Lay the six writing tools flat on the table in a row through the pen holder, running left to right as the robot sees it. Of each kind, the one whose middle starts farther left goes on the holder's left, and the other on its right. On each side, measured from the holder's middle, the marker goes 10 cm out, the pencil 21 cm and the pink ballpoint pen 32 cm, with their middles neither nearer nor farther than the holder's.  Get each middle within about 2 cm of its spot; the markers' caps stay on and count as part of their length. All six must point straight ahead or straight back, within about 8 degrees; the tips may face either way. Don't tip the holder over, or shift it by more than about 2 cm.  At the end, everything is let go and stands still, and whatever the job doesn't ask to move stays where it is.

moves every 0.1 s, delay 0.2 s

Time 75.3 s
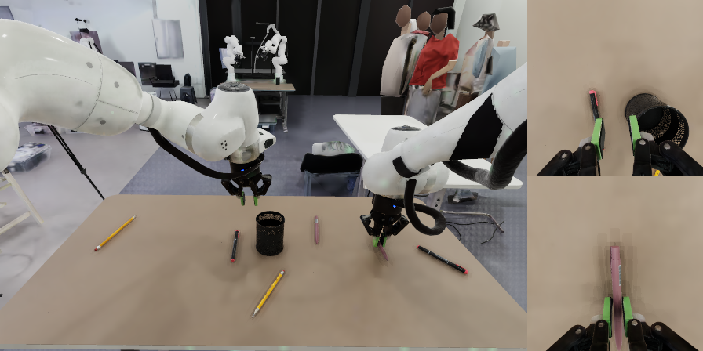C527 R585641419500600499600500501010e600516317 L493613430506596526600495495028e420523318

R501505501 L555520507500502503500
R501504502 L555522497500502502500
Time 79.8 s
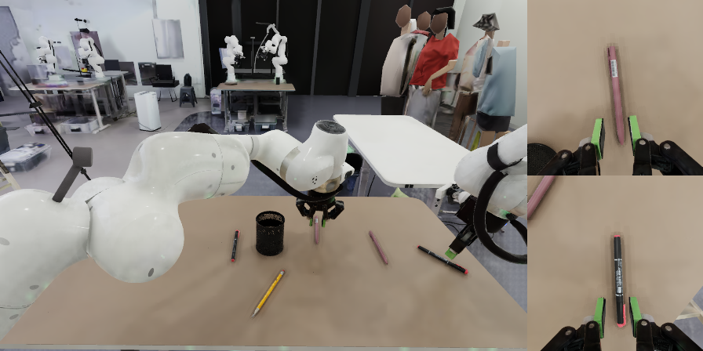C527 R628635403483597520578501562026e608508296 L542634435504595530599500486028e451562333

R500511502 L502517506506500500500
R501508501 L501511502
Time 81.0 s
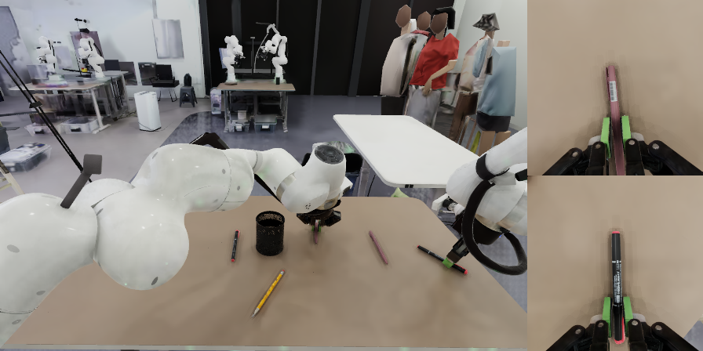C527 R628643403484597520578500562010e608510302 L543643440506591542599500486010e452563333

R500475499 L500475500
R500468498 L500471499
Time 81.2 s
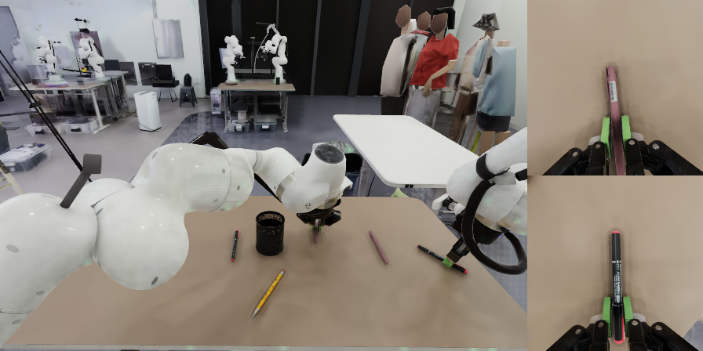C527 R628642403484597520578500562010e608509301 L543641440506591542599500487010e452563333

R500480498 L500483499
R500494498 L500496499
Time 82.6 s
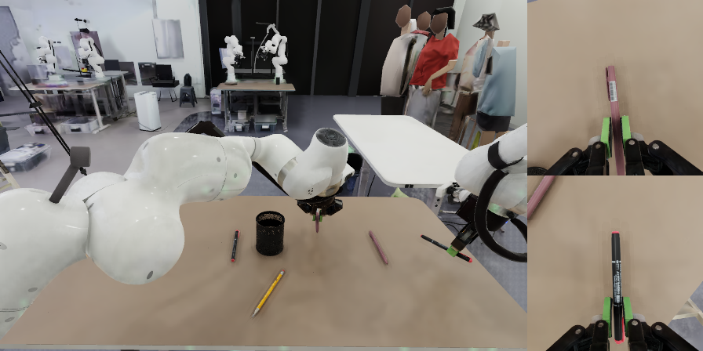C527 R628633403484597520579500562010e607508295 L543632440506591542599500486010e451559332

R457494506500507500490 L476447501500498501490
R454494507500508501490 L459463503
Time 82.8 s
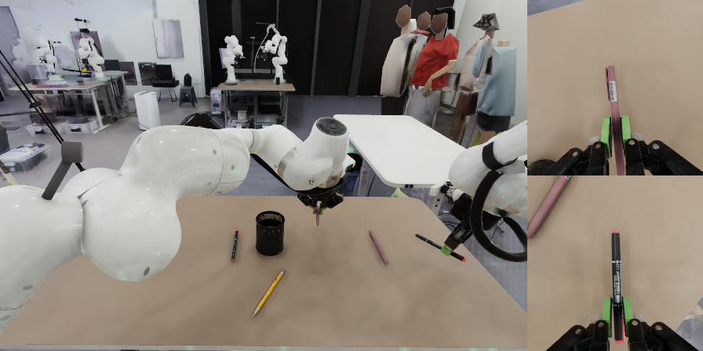C527 R622632404484597520580501560010e606508294 L542623440506591542599500487010e450556331

R455494507500508501490 L447477503500498500490
R456495507499509501490 L439496503
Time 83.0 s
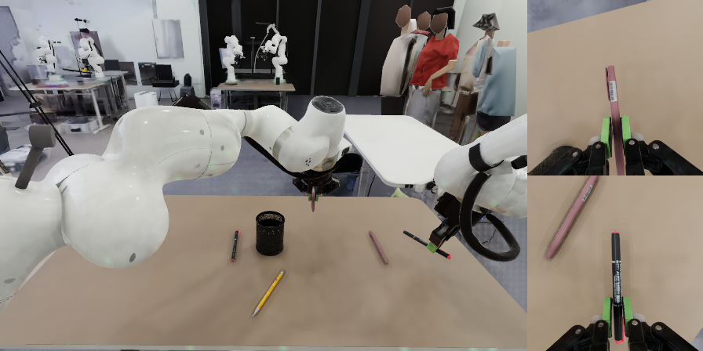C527 R612631405484597521583501556010e605507292 L536612441504591542599501488010e446549329

R454494507499509500490 L439502502500498499490
R453495508500510500490 L440508498
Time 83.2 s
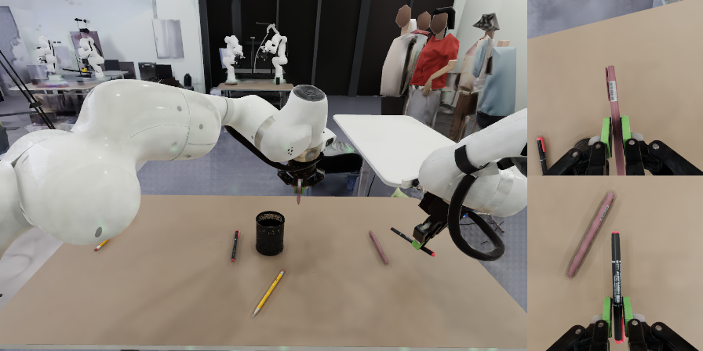C527 R602629406485597521586503551010e603507291 L524608441503591542599501490010e439540327

R454496508500510501490 L440509496500498500490
R455499507500510501490 L441511491
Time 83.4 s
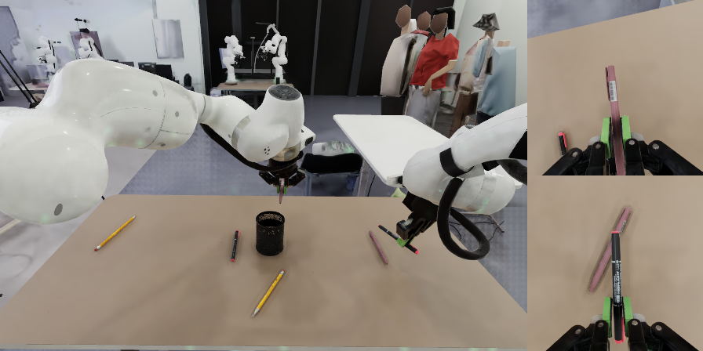C527 R592628407486597521590503544010e602507291 L511609442503591542600501491010e432532324

R455500509500511501490 L442512489501498499490
R453502510500511501490 L442514485
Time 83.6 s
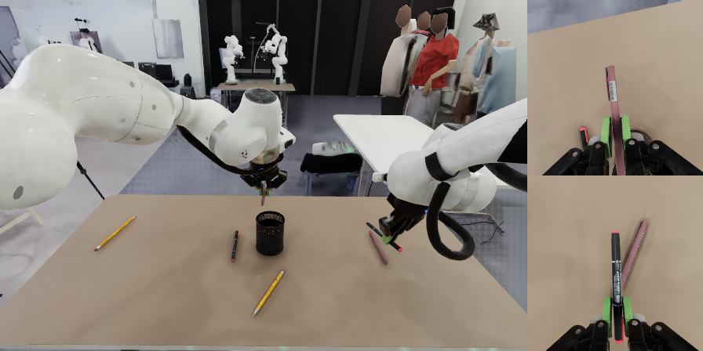C527 R582627408487597522593504537010e600507291 L498611440502591542600501493010e426526320

R453503509500510501490 L441515484500498500490
R454504509500510501490 L443516482
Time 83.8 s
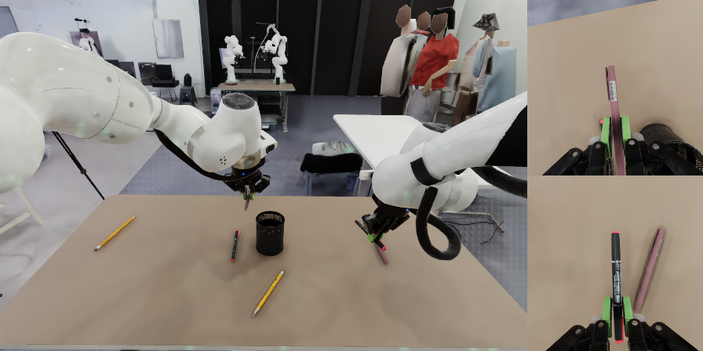C527 R573627409488596523595505530010e599508293 L486614438502591542600500494010e421522316

R454505509500510501490 L445515483501498500490
R453507509500509501490 L444516483501498499490
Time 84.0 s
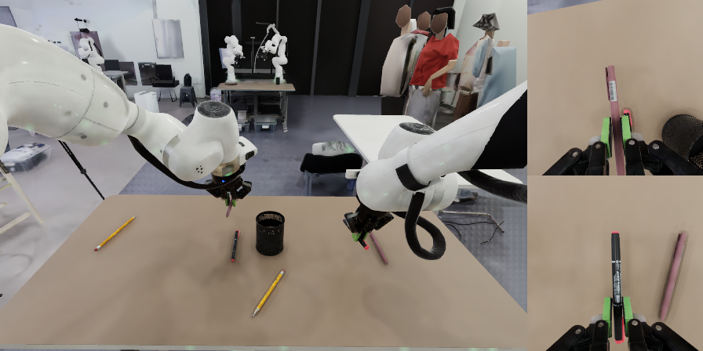C527 R563628410489596524597506522010e597508296 L473617434501591541600501496010e416518312

R454508510500509501490 L443515483501498499490
R455511509500508501490 L443516484
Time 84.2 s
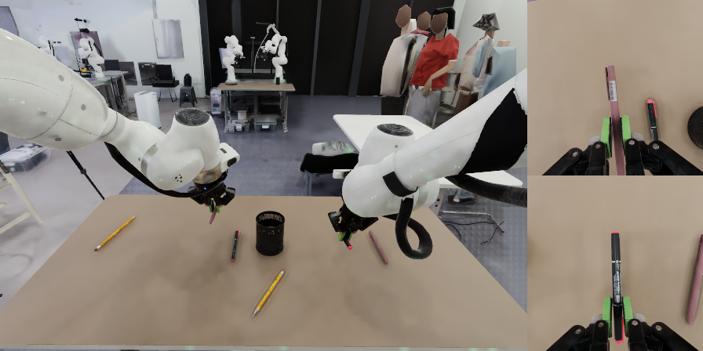C527 R553629411490596525599507515010e596509300 L461621430500591542600501497010e412515308

R455514509500507501490 L444517483500499500490
R466519507500505501490 L447521484500498500490
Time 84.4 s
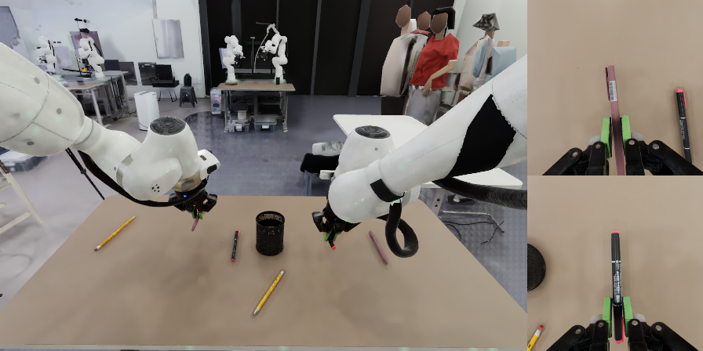C527 R543630412491596525599507509010e594511304 L449624426500591542600500499010e408513304

R477521506500504501490 L450524485
R492518505 L467527490
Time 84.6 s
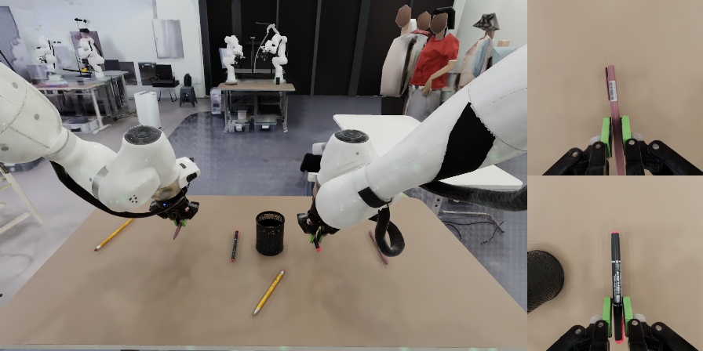C527 R534633413491596525600508504010e592513309 L437628422499591541600501500010e405512302

R496514503 L481527495
R498509502 L497520501
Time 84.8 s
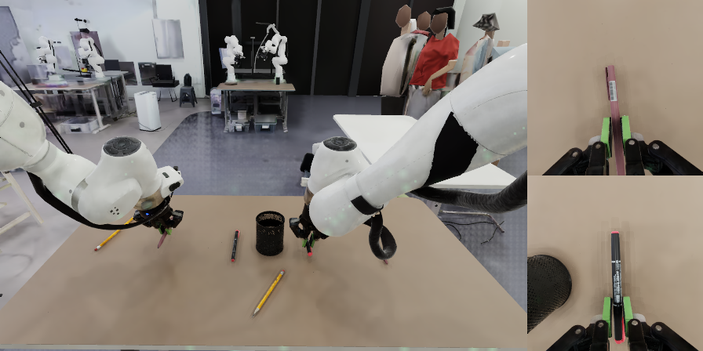C527 R531638414491596525600508502010e590515313 L428634419499591541600501501010e403512301

R498508501 L499514502
R498505501 L500505502
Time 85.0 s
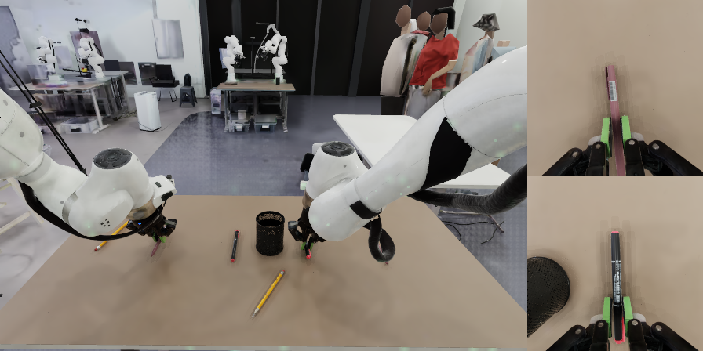C527 R531640414492596525600508501010e590516315 L425639418499591542600500500010e403513304

R499504501 L500503501
R499502501 L500502501
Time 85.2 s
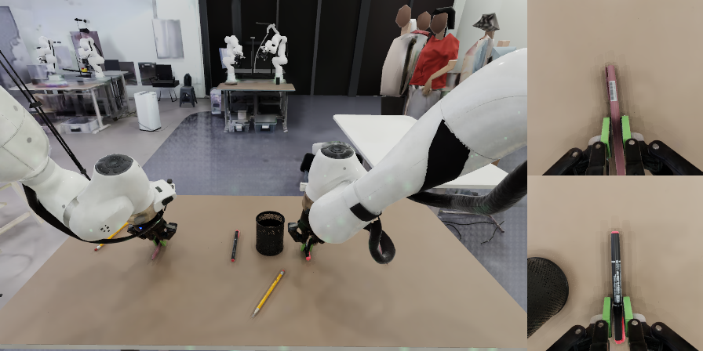C527 R531641414492596525600508501010e589516316 L425641418499591542600500500010e404514306

R499502501 L499501502
R498502501
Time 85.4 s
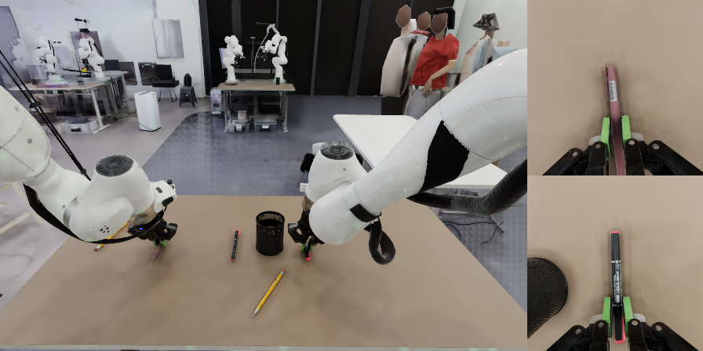C527 R531642414492596525600508501010e589516316 L425642418499591542600501500010e404514306

R498502501
hold
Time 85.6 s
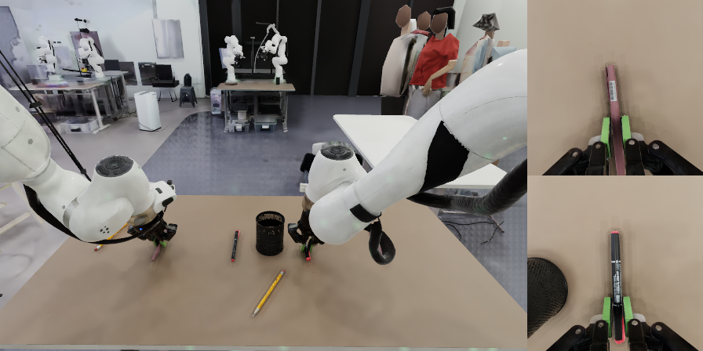C527 R531642414491596525600508501010e589517316 L425642418499591542600500500010e404514306

hold
hold
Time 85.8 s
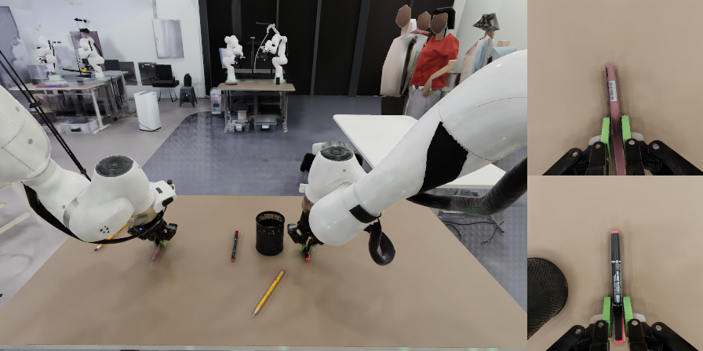C527 R530642414491596525600509501010e589517317 L425642418499591542600500500010e404514306

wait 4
R500499500500500500516 L501500500500499500517
R500499500500500500516 L500499500500499500517
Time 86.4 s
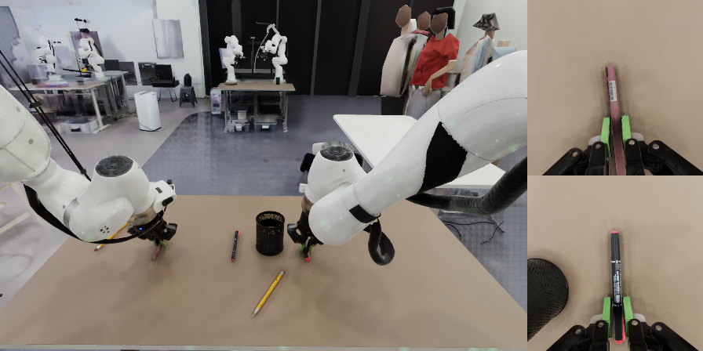C527 R530642414491596526600509501010e589517317 L425642418499591542600500500010e404514306

R499483497499502500516 L498484500498501500517
R498467494498504499509 L495469501497502500509
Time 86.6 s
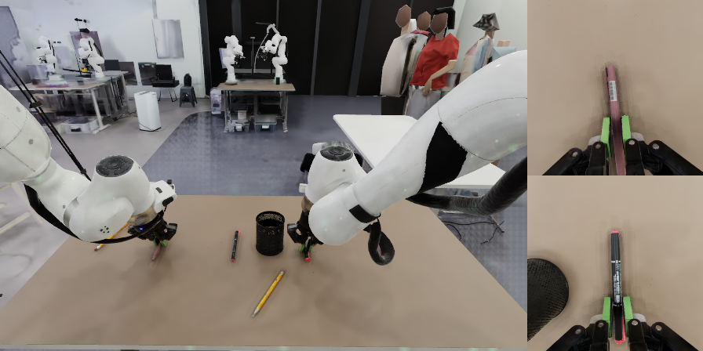C527 R530642414491596526600509501014e589517317 L425642418499591542600500501014e404514306

R483464473494511498500 L478467506492505500500
R484483475494509499500 L478484505492505500500
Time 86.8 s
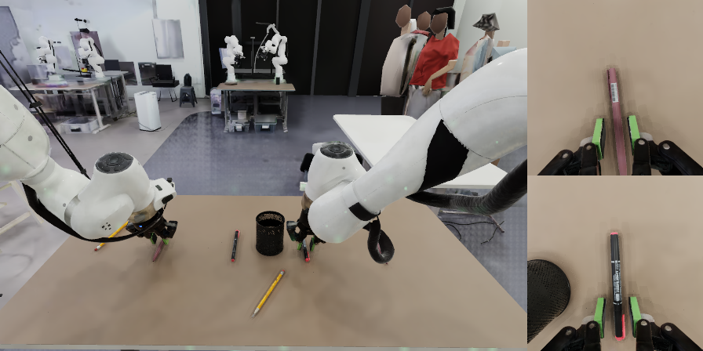C527 R530639414492596525600509499026e589516314 L424638419500591541600500500027e403513304

R475492467493510499500 L465490513488507500500
R474498462491517500500 L456496517484510502500
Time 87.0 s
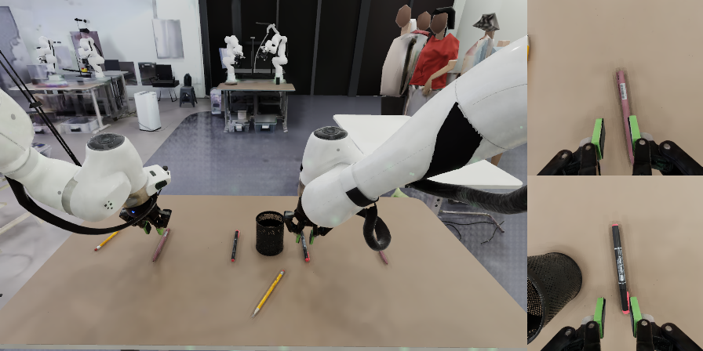C527 R527631409495597522599507491026e589513309 L419632420501593536600501497027e402512300

R460499444487521499500 L441498523479511502500
R459504444489519500500 L443508524482510503500
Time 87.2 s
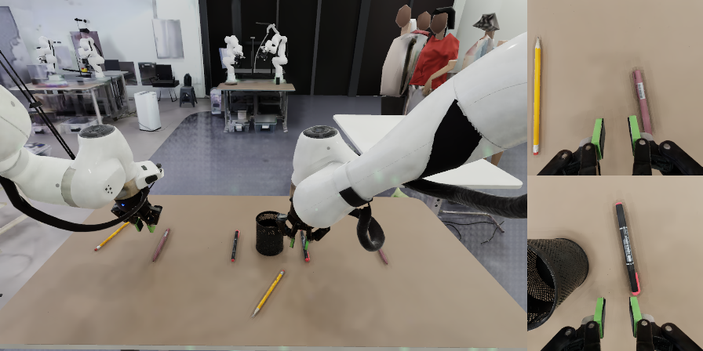C527 R523631402497598517598506481026e588513308 L412631422502596527600501490027e401512303

R469509454490516500500 L453512522485510502500
R477509467494510501500 L467506515490506501500
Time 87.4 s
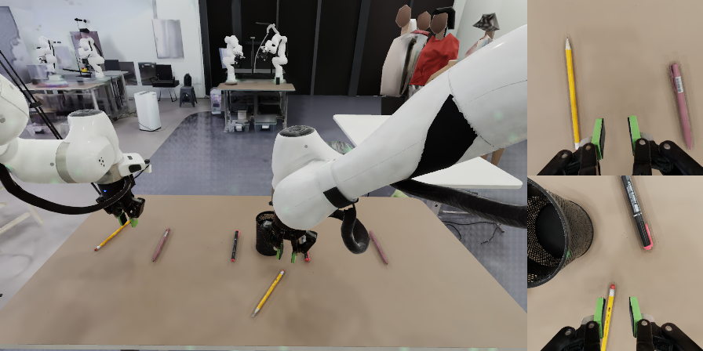C527 R513631389500600508594503466026e586513306 L398631426501599513598501482027e400515310

R481505475496506501500 L474501510494503501500
R493501490499503501500 L491500504
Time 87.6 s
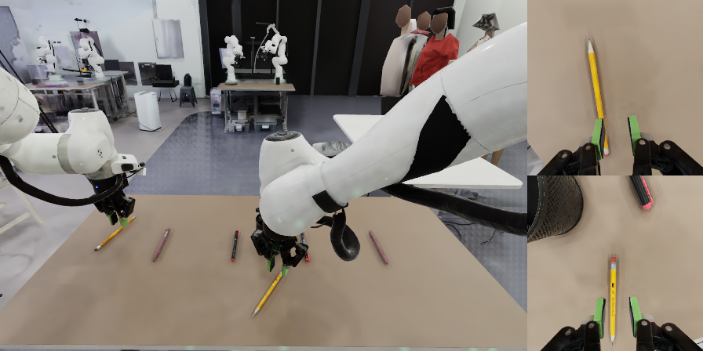C527 R508633380501600502590500456026e584513306 L388634430500600503597500476027e399520318

R499500496
L502499499
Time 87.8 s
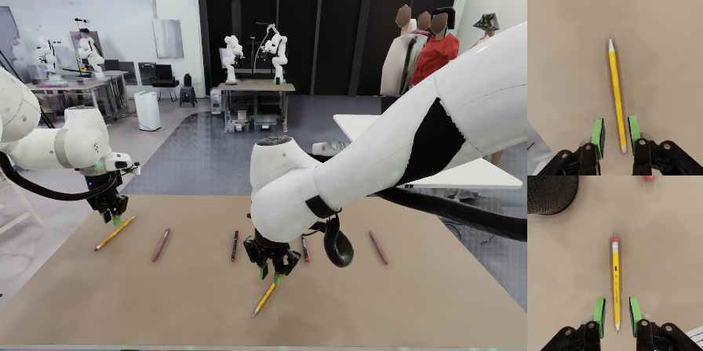C527 R505634376500600501588500453026e583513306 L384634432500600500597500474027e398522322

hold
hold
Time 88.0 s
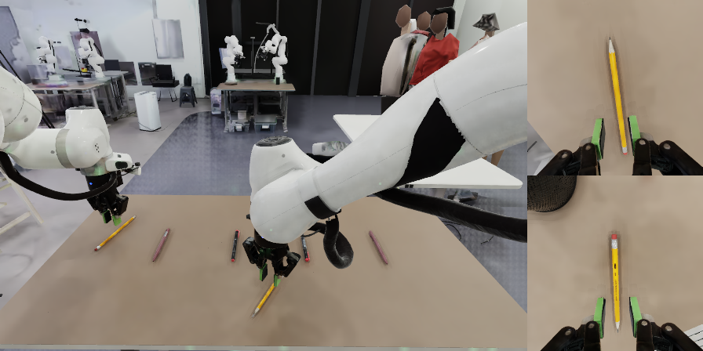C527 R505634376500600500588500453026e583513305 L384634432500600500596500474027e398522322

hold
hold
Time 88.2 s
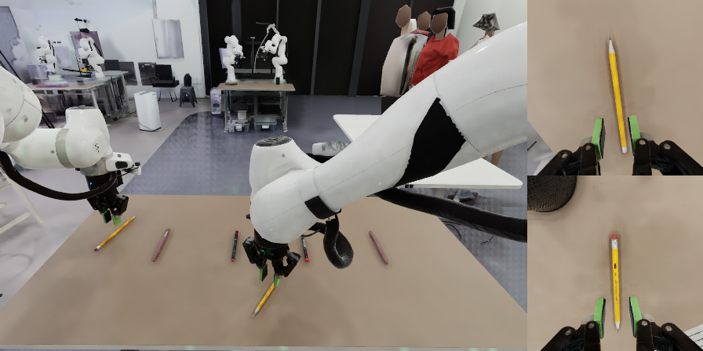C527 R505634376500600500588500453026e583513305 L384634432500600500597500474027e398522322

hold
hold
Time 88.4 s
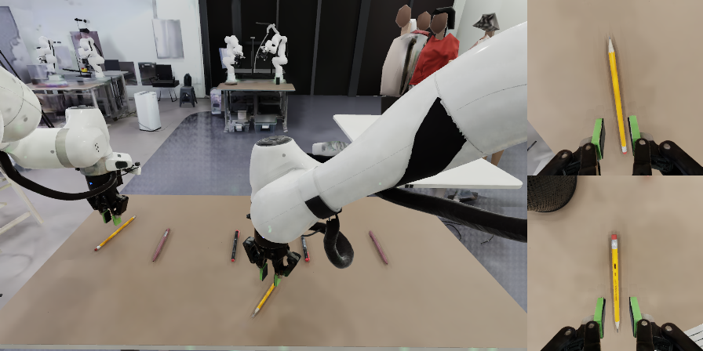C527 R505634376500600500588500453026e583513305 L384634432500600500597500474027e398522322

hold
R499509499 L501509502
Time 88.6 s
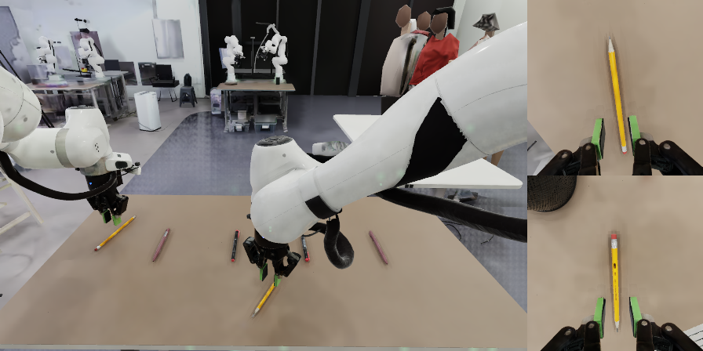C527 R505634376500600500588500453026e583513305 L384634432500600500597500474027e398522322

R497518498 L503518504
R497522499 L502522505500499500500
R498519501 L502520504
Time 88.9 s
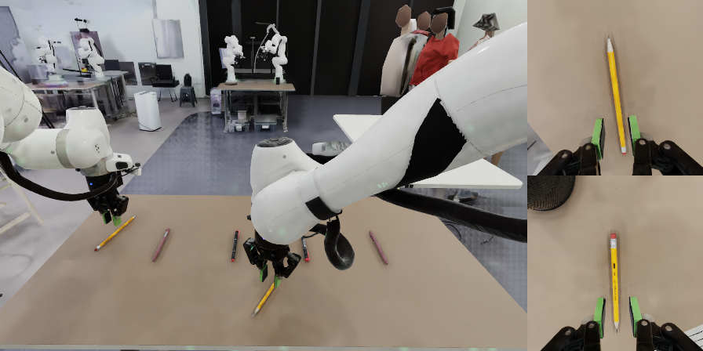C527 R505636375500600500588500453026e583514306 L384636432500600500597500474027e398522323

R499512501 L500510502
R499509501 L500507502
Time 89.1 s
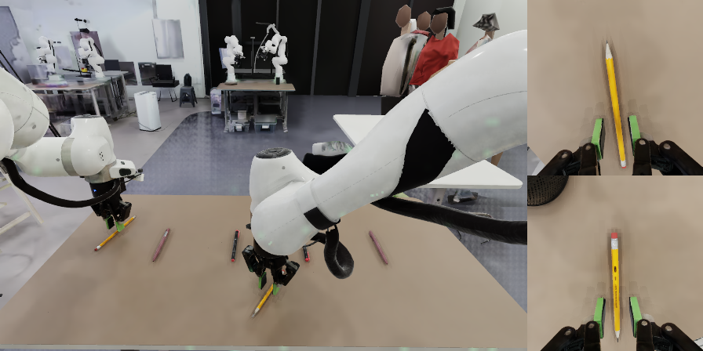C527 R504640375500600500588500453026e582515308 L385641432499600499597500475027e398524325

R499506501 L500506501
R500504501 L501505502
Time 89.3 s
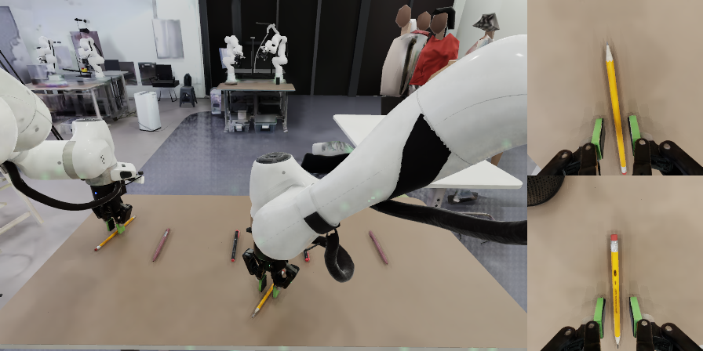C527 R504642375500600500588500453026e581515309 L385642432499600499597500475027e398525326

R500503501500501499473 L501503502501500499473
R500502501500501499473 L500501502501500499473
